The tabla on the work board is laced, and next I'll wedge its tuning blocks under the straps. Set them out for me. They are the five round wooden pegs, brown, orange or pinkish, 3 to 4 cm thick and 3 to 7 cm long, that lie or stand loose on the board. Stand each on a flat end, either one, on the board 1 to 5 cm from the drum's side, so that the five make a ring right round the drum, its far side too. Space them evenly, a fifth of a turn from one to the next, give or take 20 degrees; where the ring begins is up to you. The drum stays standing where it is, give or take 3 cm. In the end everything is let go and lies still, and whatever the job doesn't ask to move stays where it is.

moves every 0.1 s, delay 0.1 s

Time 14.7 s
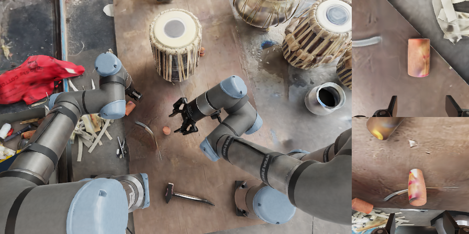C576 R488722302437574479531499405064 L444733338504600505418501558065

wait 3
R496508499 L497506496503500498500
R492517497 L494511492506500496500
R485531494 L489524483512500492500
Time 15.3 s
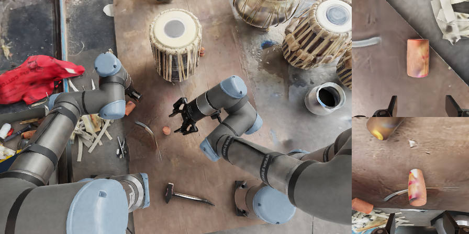C576 R488723302437574479531500405064 L443733337505600506418500558065

R479543492 L484534476517500488500
R478544492 L484536474518500487500
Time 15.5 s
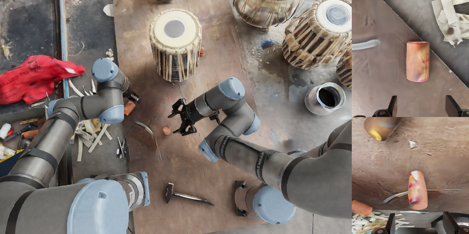C576 R486726302437574479531500405064 L442735336507599510418500558065

R480542492 L484534475518500488500
R485532494 L489526480514501491500
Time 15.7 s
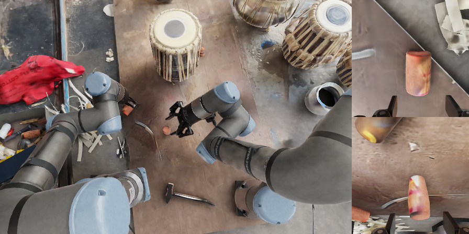C576 R484731301437574479531500405064 L440740333513598517418500558065

R489523495 L492518486510501493500
R493514497500500500495 L496511491506501496500
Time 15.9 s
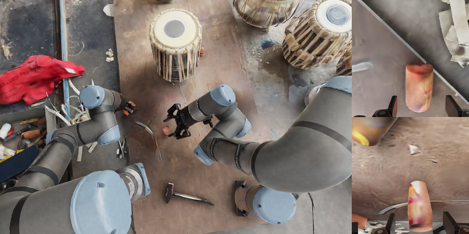C576 R482735300437574479531500405064 L438743330517596524418500558065

R496509498500500500495 L498506495504500497500
R498505499500500500488 L500504497502500499489
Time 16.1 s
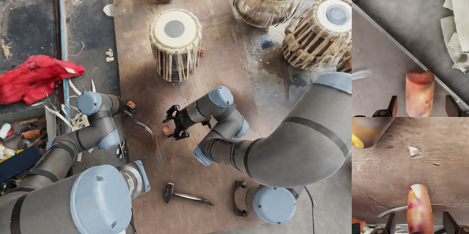C576 R481737300437574479531500405064 L437745329519595527419500558065

R499503499500500500488 L500502498501500499489
R500502499500500500483 L501502499500500500482
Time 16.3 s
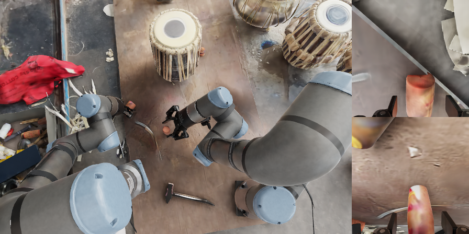C576 R480738300436574479531500405060 L437745329519594528418500558065

R500502499500500500484 L501502500500500500482
R500501500500500500460 L501501500500500500460
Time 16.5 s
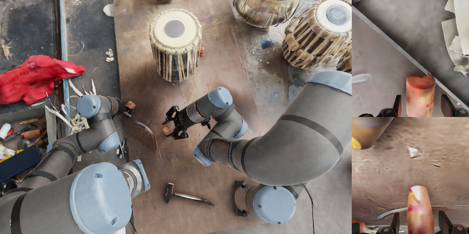C576 R480738300436574479531500405053 L437746328519594528418500558055

R500501500500500500460 L501501500500500500460
R500500500500500500460 L501501500500500500460
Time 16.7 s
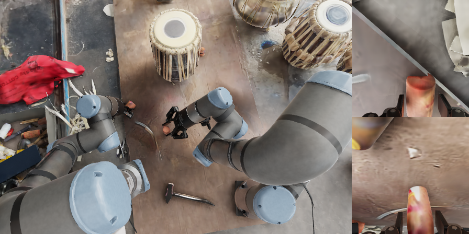C576 R480739299436574479531500405045 L437746328519594528418500558047

R500500500500500500460 L500501500500500500460
R500500500500500500467 L500500500500500500464
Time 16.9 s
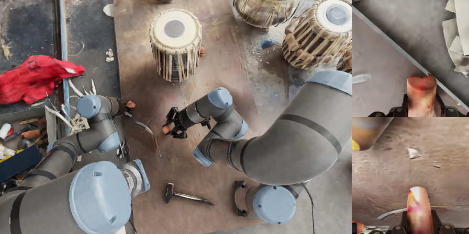C576 R480739299436574479531500405034 L437746328519594528418500558036

R500500500500500500467 L500500500500500500464
R500500500500500500467 L500500499500500500464
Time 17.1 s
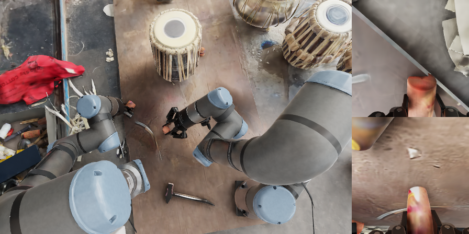C576 R480739299436574479531500405034 L437746329519594528418499558036

R500497500 L502498501
R500494500 L503497504
R501479501 L510489513499500499490
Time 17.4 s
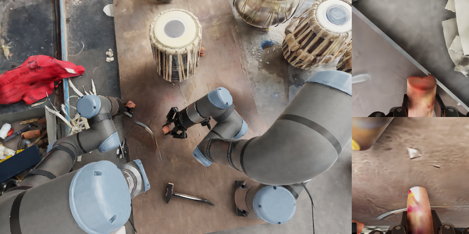C576 R480739299437574479531500405034 L437746329519594528418500558036

R501465503 L515481523
R513457522500507501490 L521474537492493496490
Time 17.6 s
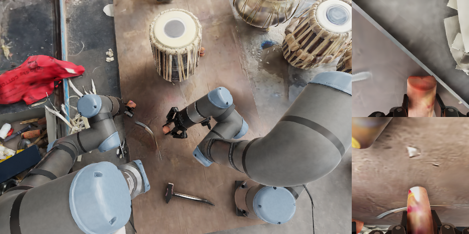C576 R481737299437574479531499405034 L438745329520594528418500558036

R524452541501514502490 L525470546485487493490
R538462562501521502490 L522475547476479490490
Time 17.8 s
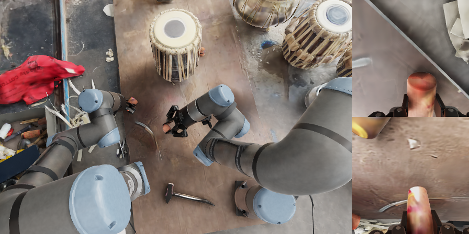C576 R481732301436574480530500404034 L440742333521594526418502557036

R548472578501527502490 L518480544469473487490
R556483587501530501490 L513487539464469486490
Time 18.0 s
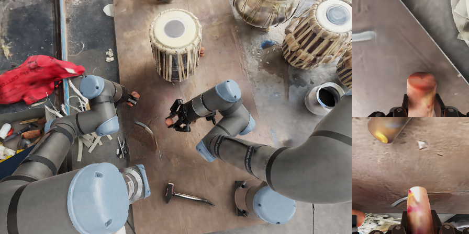C576 R485727307434574485522500402034 L443739339523595519414510550036

R561491592500532500490 L510491535461467485490
R565497594500532500490 L509493534460466485490
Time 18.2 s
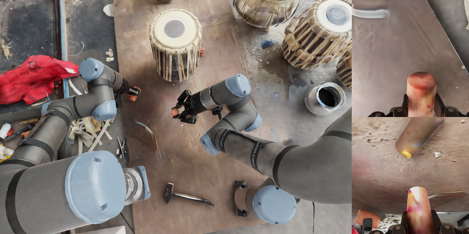C576 R491725318433574494510500400034 L445738344527596509409522536036

R567502594500532500490 L508493534459466485490
R568506592500532500490 L509492536458465486490
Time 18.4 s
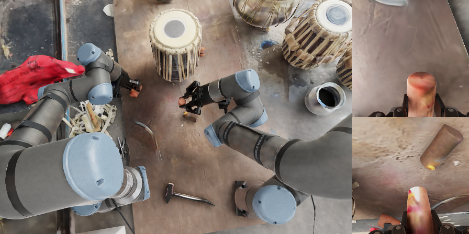C576 R499724329432574503496500400034 L446737348533594497407533519036

R567509590500531499490 L509491537457465486490
R552520574500526499490 L510491539457465487490
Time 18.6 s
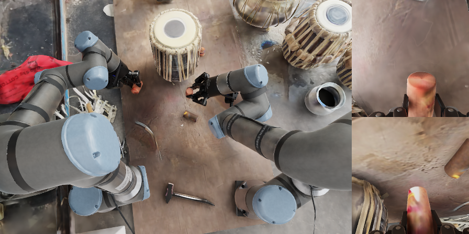C576 R507725340433574511483500401034 L447736352540591486408540499036

R538530558500520499490 L510491540457465487490
R522534538500513500490 L510491541456466487490
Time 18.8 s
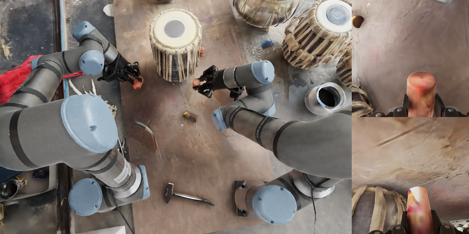C576 R514727350436574519472500404034 L448736356548585476412543478036

R510535524500508500490 L509490542456466487490
R504530513500504500490 L508489544455467487490
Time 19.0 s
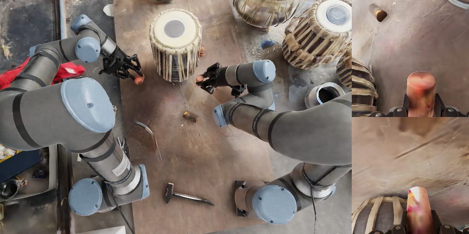C576 R517731355437574523466500406034 L450735361556577469419542458036

R501524507 L508488545455467488490
R500517504 L508489546454468488490
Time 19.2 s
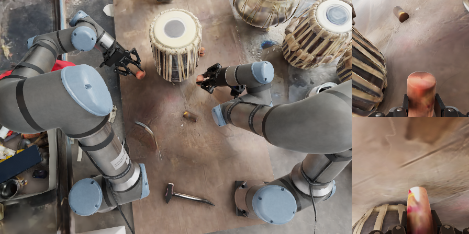C576 R517735357438574524464500407034 L451733366565567464429537440036

R500512502 L508491546454468488490
R500507502 L510503539458472489490
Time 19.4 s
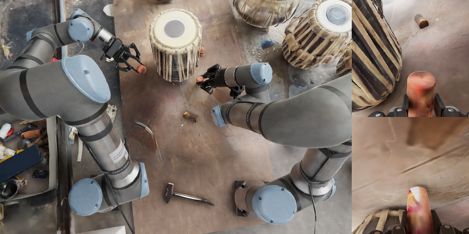C576 R517738357438574524464500407034 L452732371573556462440527425036

R500504501 L512515532463475491490
R500502501 L512522522473482493490
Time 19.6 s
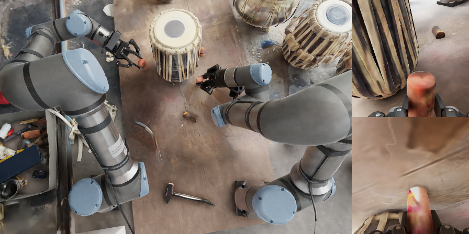C576 R517739357438574525463500407034 L453732376580545462451515414036

L510526513482488496490
L507524507490493498490
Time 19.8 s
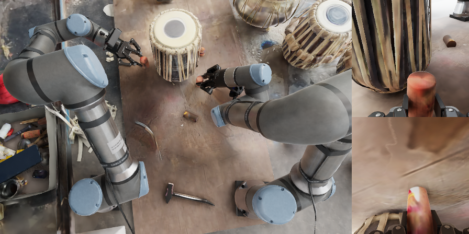C576 R517739357438574525463500407034 L455734379585538463458505409036

L504521504495496499490
L502516502
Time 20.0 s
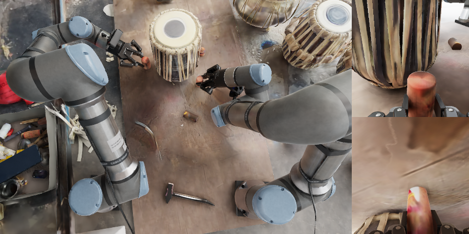C576 R517739357438574525463500407034 L456737379587535464462501408036

L501512501
L500508501
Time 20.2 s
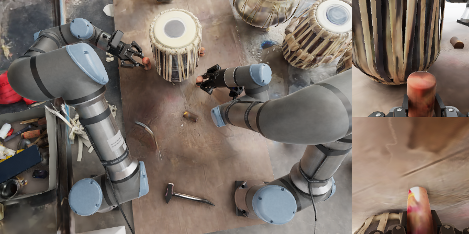C576 R517739357438574525463500407034 L456740380587535465463500407036

L500504501
L500502501
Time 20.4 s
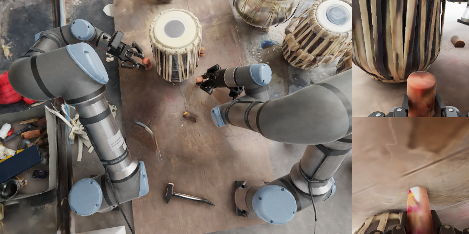C576 R517739357438574525463500407034 L456741380587534465463500407036

hold
hold
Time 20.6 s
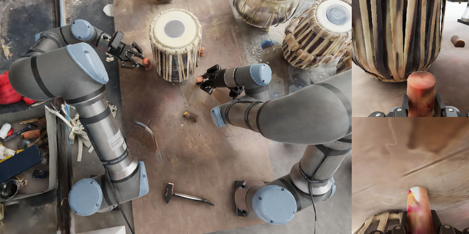C576 R517739357438574525463500407034 L456741380587534465463500407036

L500501500500500500521
L500500500500500500521
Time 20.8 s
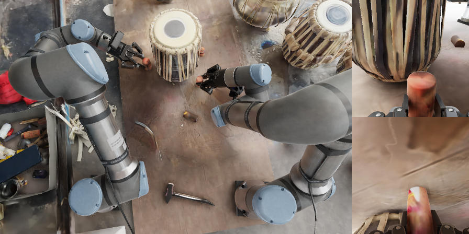C576 R517739357438574525463500407034 L456741380587534465463500407036

R501501500500501500518 L500500500500500500521
R501500500500501500518 L500500500500500500521
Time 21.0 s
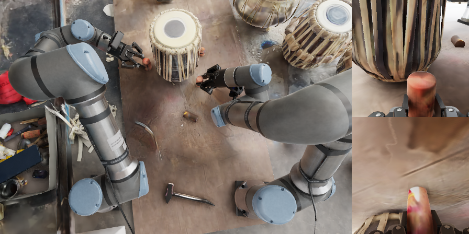C576 R517739357438574525463500407034 L456741380587534465463500407039

R501500500500500500518 L497498501500500500514
R501500500500500500518 L495496502
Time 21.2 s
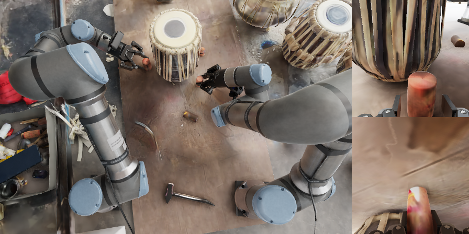C576 R517739357438574525463500407035 L456741380587534465463500407057

R502497499500500500516 L484486506
R504494499 L473477511
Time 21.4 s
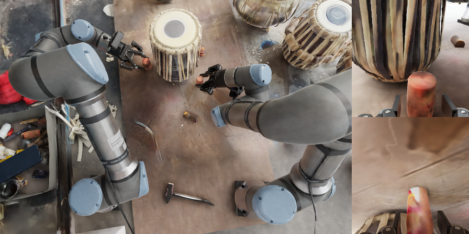C576 R517739357438574525463500407051 L456741380587534465463500407057

R511478495499500499500 L456463510501498501500
R517463491 L442452507501497503500
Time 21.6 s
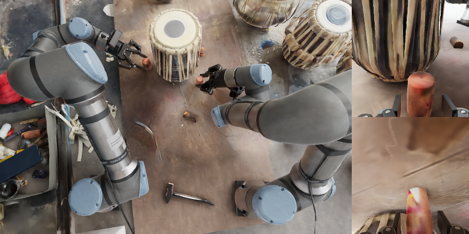C576 R518738357438574525463500407051 L454739381587534465463499407057

R514456483496501489513 L432446496502494506500
R509453476493502480512 L426443486503492508500
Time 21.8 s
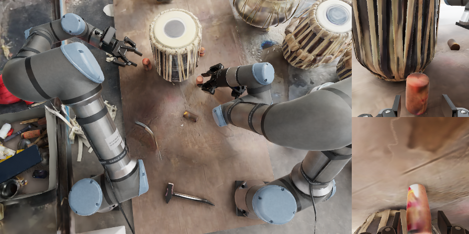C576 R519735356438575525463500407052 L447734382587535466464499407057

R497465470490503470512 L423442478503490510500
R486476466488504463512 L421443473503490510500
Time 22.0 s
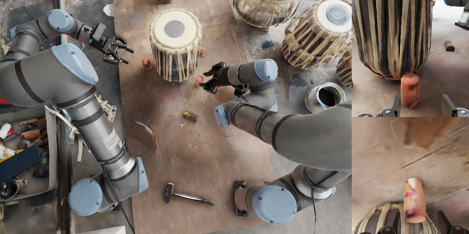C576 R521730354444580523462500407056 L439727381587538469467499406057

R479487463486503458500 L421443471503489511500
R475494461485503456500 L420444470503489511500
